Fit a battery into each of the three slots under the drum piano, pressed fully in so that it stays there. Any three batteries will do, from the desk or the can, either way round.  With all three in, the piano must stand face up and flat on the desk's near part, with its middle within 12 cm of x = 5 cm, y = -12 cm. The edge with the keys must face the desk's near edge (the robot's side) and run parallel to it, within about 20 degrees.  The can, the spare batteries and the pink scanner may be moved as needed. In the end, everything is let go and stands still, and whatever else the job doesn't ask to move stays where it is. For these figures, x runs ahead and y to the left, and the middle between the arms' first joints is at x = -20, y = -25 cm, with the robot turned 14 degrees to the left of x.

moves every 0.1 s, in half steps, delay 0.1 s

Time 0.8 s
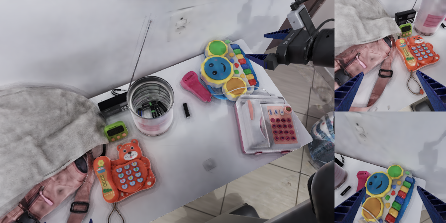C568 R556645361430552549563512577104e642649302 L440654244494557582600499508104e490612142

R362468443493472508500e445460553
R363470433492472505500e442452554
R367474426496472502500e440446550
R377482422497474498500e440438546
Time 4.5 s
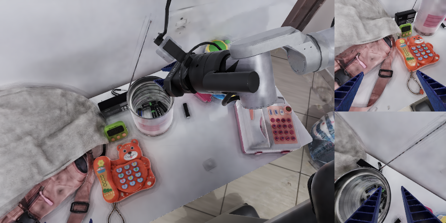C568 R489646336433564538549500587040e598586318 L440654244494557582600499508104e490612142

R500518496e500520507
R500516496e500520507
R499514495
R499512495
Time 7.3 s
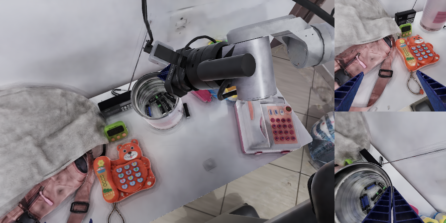C568 R490641334439572534525477594005e595583316 L440654244494557582600499508104e490612142

R493466491520474486496
R494470494522474487496
R495472492524472487496
R495474492526474488496e491504499
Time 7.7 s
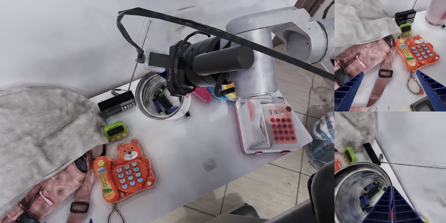C568 R489636333441574533502461592005e593582315 L440654244494557582600499508104e490612142

R497480493527474490496e495510504
R495486488524472491496
R499490490527472490496
R499488495527474493496
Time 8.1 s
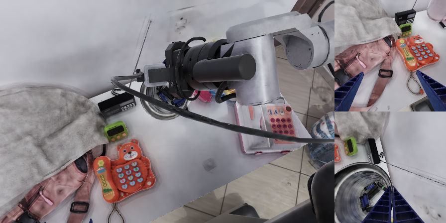C568 R489634331440572535481445581005e593583315 L440654244494557582600499508104e490612142

R499498490529474494496e508514510
R498502487530472497496e511522513
R501510479527472497496
R501508479529472499496
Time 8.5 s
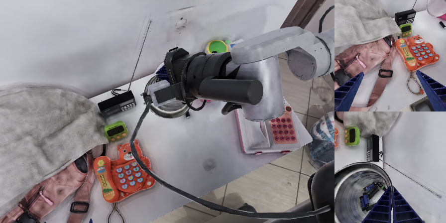C568 R489635329436567537465431563005e595585317 L440654244494557582600499508104e490612142

R504514477529472499496
R506518474528472500496
R506520471530472501496
R506524471528472503496
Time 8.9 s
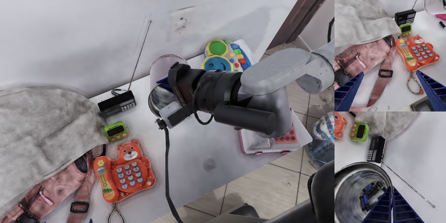C568 R489638325429560537455421542005e598587318 L440654244494557582600499508104e490612142

R503526472527472505496e520534514
R502528473527472505496
R499532474528474507496
R499534478527476509496
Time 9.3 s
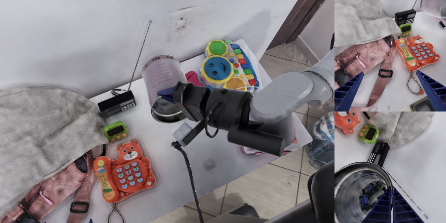C568 R489644319420549534453413515005e602594321 L440654244494557582600499508104e490612142

R505542473530482508496
R508544467533488510496
R511542458535494512496
R515534460535498512496
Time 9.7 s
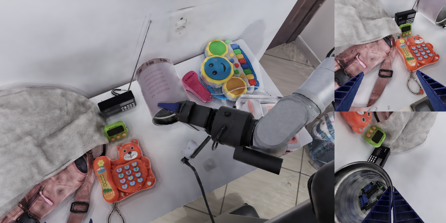C568 R490652313412532536461409486005e600609322 L440654244494557582600499508104e490612142

R516522458534498513496
R516514461536500514496
R515510460537500513496
R514510462537500513496
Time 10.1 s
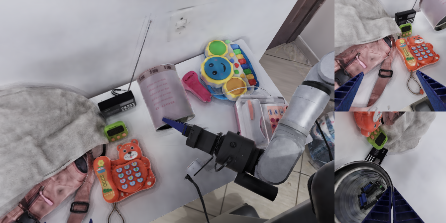C568 R493655304410513541470413462005e593624319 L440654244494557582600499508104e490612142

R514510464536500514496e489578475
R514514464537500513496e502584473
R511512486521502508496
R503504499505502503496
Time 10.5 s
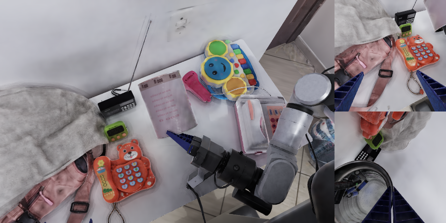C568 R496657298409497542477421444005e591635315 L440654244494557582600499508104e490612142

R490490524489504496496
R480484542474506489496
R475470550471506490496
R471470548471506490496e522464518
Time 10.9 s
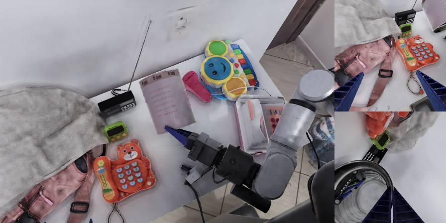C568 R494659303411509545469416455005e592632317 L440654244494557582600499508104e490612142

R468478546475506492496e513470513
R469484540478506494496
R473490533482506494496
R476488528488506497496
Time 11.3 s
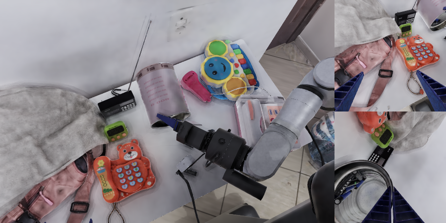C568 R488658311414525545460412473005e594626319 L440654244494557582600499508104e490612142

R481492524489504498496
R484494519492502498496
R485494517494502499496
R488492516496502500496
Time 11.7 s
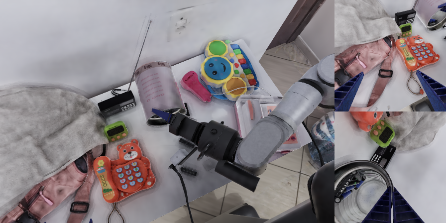C568 R485659315416532544457412481005e593624320 L440654244494557582600499508104e490612142

R491492511
R495496509497500501496
R494498510494500499496
R495500513494502499496
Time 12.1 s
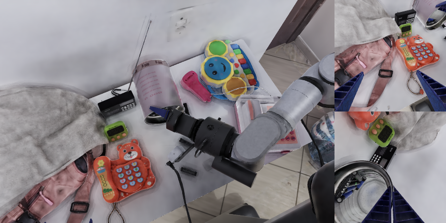C568 R483659317417535543456412485005e593623320 L440654244494557582600499508104e490612142

R496498511496502500496
R498498508
R500496504
R501496503
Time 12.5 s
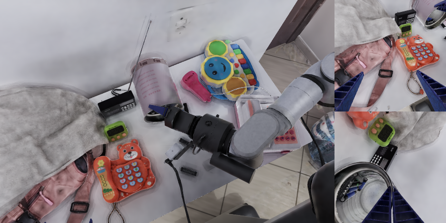C568 R483659318417536543455411487005e593622320 L440654244494557582600499508104e490612142

R501498503
R501498503
hold
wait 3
R498498499500500500540
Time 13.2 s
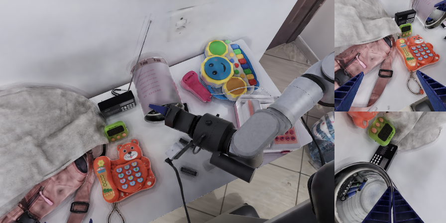C568 R483659318417536543455411488005e593622320 L440654244494557582600499508104e490612142

R498498499500500500540
R500498500500500500540
R500502500501500498540
R500502500501500498540
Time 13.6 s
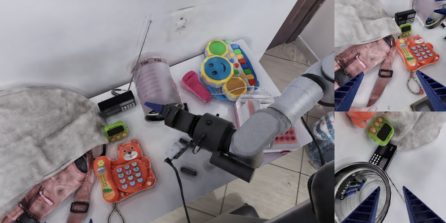C568 R483659318417535543455411487055e593622320 L440654244494557582600499508104e490612142

R500502500500500500540
R500502500500500500525
R500502500500500500511
hold
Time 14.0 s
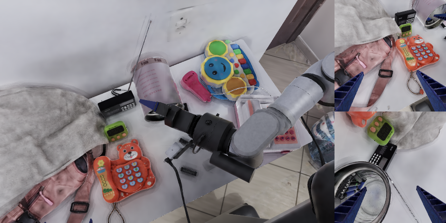C568 R483659318417535543455411487102e593622320 L440654244494557582600499508104e490612142

hold
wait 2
R518492490
R535486481
R541478478
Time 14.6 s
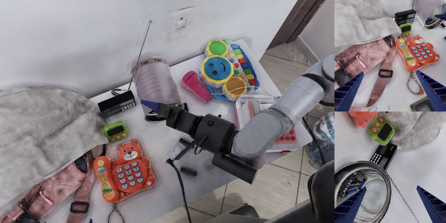C568 R485658317417535544455412487103e594621320 L440654244494557582600499508104e490612142

R541472478
R541450482
R540432484
R538412487
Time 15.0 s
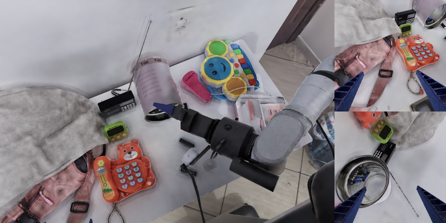C568 R494652313418536544454412488103e599617322 L440654244494557582600499508104e490612142

R537404489
R522434494e520446502
R507472497e507472500
hold
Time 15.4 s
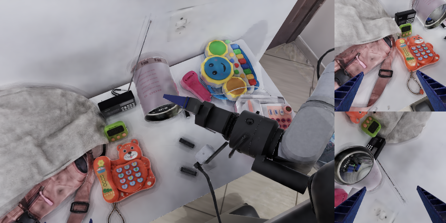C568 R499638312417535543455411487103e603607323 L440654244494557582600499508104e490612142

hold
hold
R501502503498500499500e503498499
R506506510493506500500e504498500
R511512525486514501500e504496500
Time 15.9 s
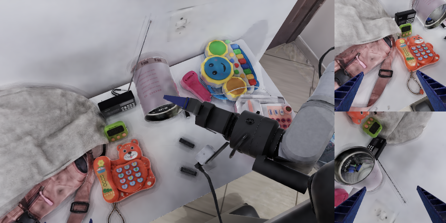C568 R500638312418537543455411489103e603606323 L440654244494557582600499508104e490612142

R515518537480518502500e509494501
R521520547475524504500e513494501
R529528552468532502500e513494501
R536530556465538505500e513492501
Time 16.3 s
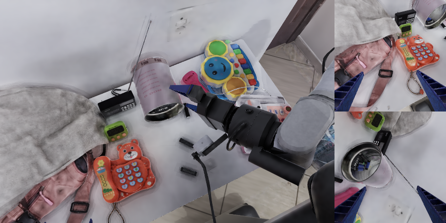C568 R505644320426545549456411516103e606605323 L440654244494557582600499508104e490612142

R543532561461542507500e519492500
R548534564459546510500e522490502
R555536560456552511500e523490500
R561538555455556513500e521490501
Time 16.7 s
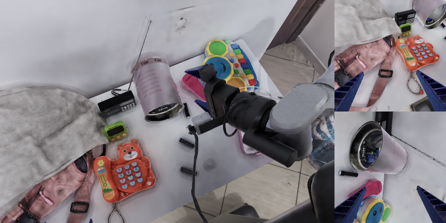C568 R514652331438556555471419550103e609604323 L440654244494557582600499508104e490612142

R564532552456560516500e522490499
R567530547456564516500e524488498
R568526538456566516500e522488499
R566524530458566517500e523490497
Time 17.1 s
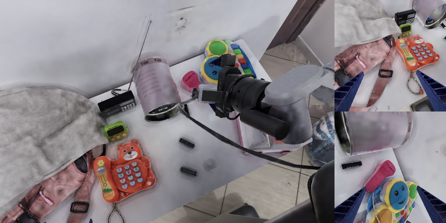C568 R529661341460572556514444582103e614601323 L440654244494557582600499508104e490612142

R564520522461568519500e524490498
R562518513461568519500e523490497
R559514507464566518500e524490495
R551508505467566516500e521490496
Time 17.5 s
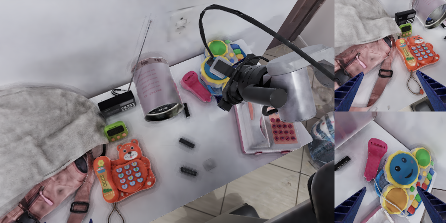C568 R543666343476584549561473575103e619599322 L440654244494557582600499508104e490612142

R544506496469562514500e518492497
R538500495471556513500e519492495
R532498493474552512500e519492495
R527498493479546511500e516492496
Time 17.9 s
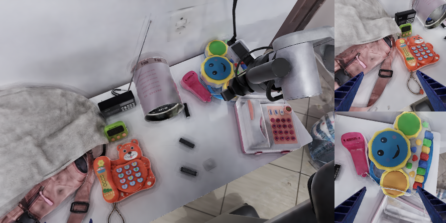C568 R550667341486591539586492550103e622598322 L440654244494557582600499508104e490612142

R521496492483538509500e514494497
R514494492484532507500e508496498
R509494496490524506500e505496499
R507496500496514502500e505498499
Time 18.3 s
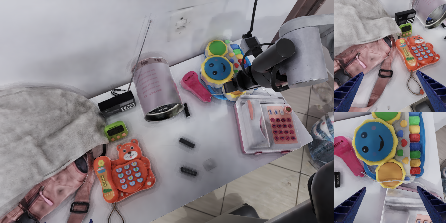C568 R555667339489595530597502526103e625597321 L440654244494557582600499508104e490612142

R503496499e501498498
hold
hold
hold
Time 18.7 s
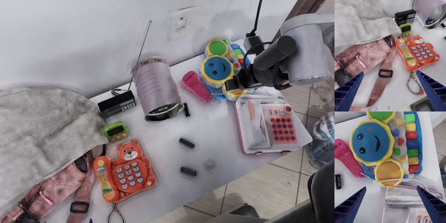C568 R555666339490595530597503522103e625597321 L440654244494557582600499507104e490612142

hold
L502500501e497500501
L503500507498500499500e492496502
L506502513496502495500e483492506
L510502518492504493500e471488510
L513504522491504492500e466486515
L514502527488504493500e459484518
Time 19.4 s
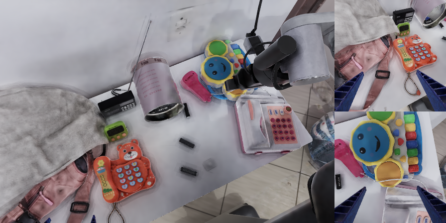C568 R555666339490595530597503522103e625597321 L442655248498561579600495506104e485610144

L518504532486504492500e453480524
L522502537486506492500e449476528
L526504539484506493500e446474533
L527506541481504493500e443472541
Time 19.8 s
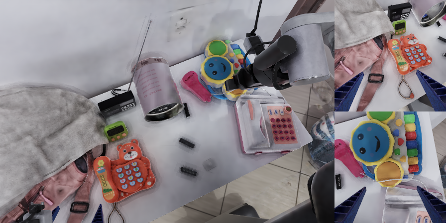C568 R555666339490595530598503522103e625597321 L445656253504568573599489505104e477606148

L530506543481502493500e442472547
L533504543480502495500e443470552
L534504544480502495500e444468560
L536504545480500498500e447466566
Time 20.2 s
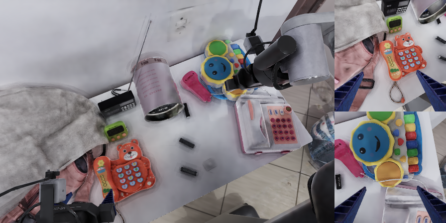C568 R555666339490595530598503522103e625597321 L452658263509579561598484507104e464599160

L536504545479498499500e450466573
L540504547480498502500e453466579
L541504548484496504500e458468582
L545504545485496505500e466468585
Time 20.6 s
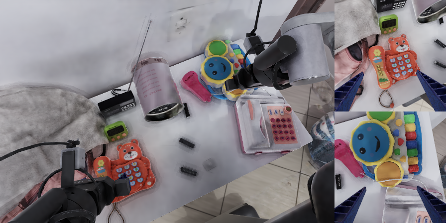C568 R555666339490595530598503522103e625597321 L460659273506587549598486514104e454592176

L545502545487496506500e471468588
L546504544489496507500e479470590
L550506541490496508500e486474590
L553504541492494509500e491476590
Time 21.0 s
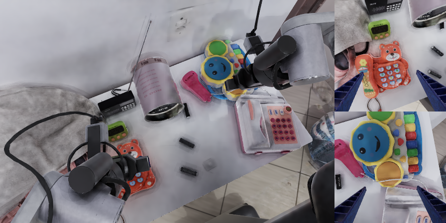C568 R555666339490595530598503522103e625597321 L469660282500591542598491519104e450586194

L554502539495494509500e499476588
L553502536498496508500e505478582
L552504533500496507500e510482578
L553502532500496507500e513484573
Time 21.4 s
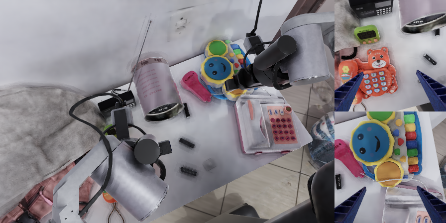C568 R555666339490595530598503522103e625597321 L480660290492592540597497525104e450582211

L554502527501498505500e516486568
L550500525504498505500e518488560
L544502519504498505500e518490552
L541502517503498502500e516492547
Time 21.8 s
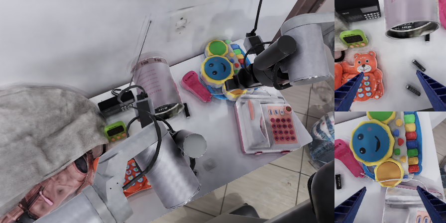C568 R555666339490595530598503522103e625597321 L490661295488591541596500528104e453579224

L536502514503498502500e516494540
L528500512e514496531
L522500506e511496521
L513498505e507498511
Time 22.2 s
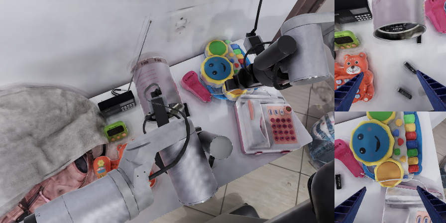C568 R555666339490595530598503522103e625597321 L495662297487590542596500529104e455578230

L505498503e502498504
hold
hold
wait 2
L509504508503500499460
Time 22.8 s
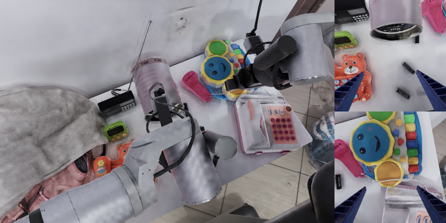C568 R555666339490595530598503522103e625597321 L497661297487590542596500529104e456578232

L517508515504500500460
L521512515504502500460
L522514513503502499460
L522516513503502499467
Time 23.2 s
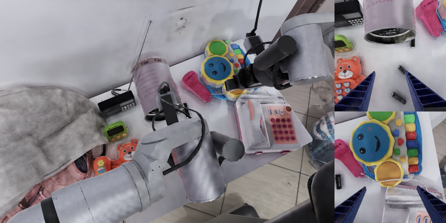C568 R555666339490595530598503522103e625597321 L500662300487588545596500528051e458578235

L521514515503500499482
L520514514503500499495
L516512512
L515514514501500498500
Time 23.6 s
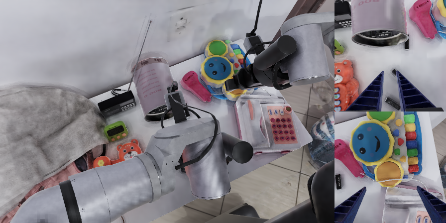C568 R555666339490595530598503522103e625597321 L504665303488587548596499528026e460579241

L515514518504500498500
L515516518504502498500
L516518516
L517518519503500499500
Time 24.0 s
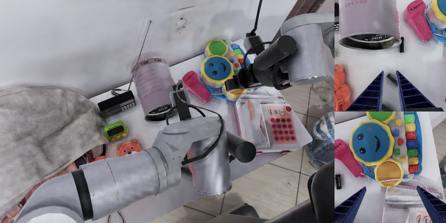C568 R555666339490595530598503522103e625597321 L508667307489586550596497526026e462580245

L517516519505500499500
L514516515
L510512511
L506512513503500499500
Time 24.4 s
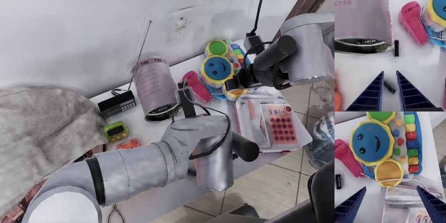C568 R555666339490595530598503522103e625597321 L511670311490585552596496526026e464582249

L505514515
L505516512501500498500
L505512512
L503512511502500501500
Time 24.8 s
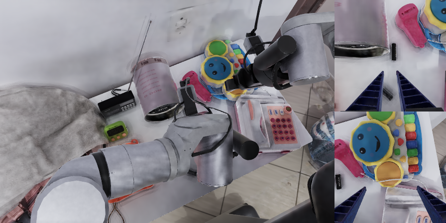C568 R555666339490595530598503522103e625597321 L512672314490583554597495525026e466584251

L504510509
L500510507501500498500
L500510507
L500510507
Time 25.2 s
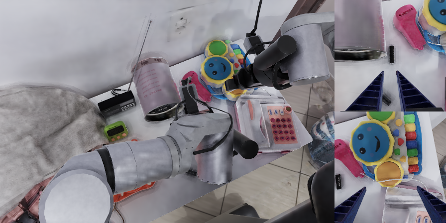C568 R555666339490595530598503522103e625597321 L513674316491583556597494525026e466585253

L503508507
L501506505502500501500
L500506504
L501508503
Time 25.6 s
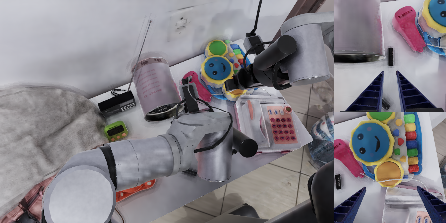C568 R555666339490595530598503522103e625597321 L513674318491582557597494525026e467586254

L501508503
L500506504501500498500e495514501
L500506504e493516500
L500506504
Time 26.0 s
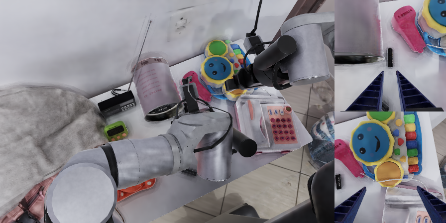C568 R555666339490595530598503522103e625597321 L514676318491582557597493524026e467588255

L501506505
L501506505
L501506505502500501500
L501506505
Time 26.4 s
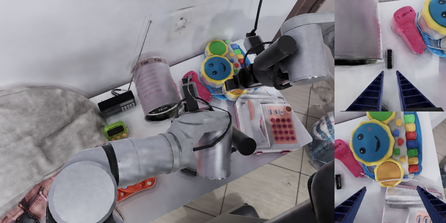C568 R555666339490595530598503522103e625597321 L514676320491581558597493524026e467589255

L500506500
hold
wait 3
L499510502
L498516503500502500500
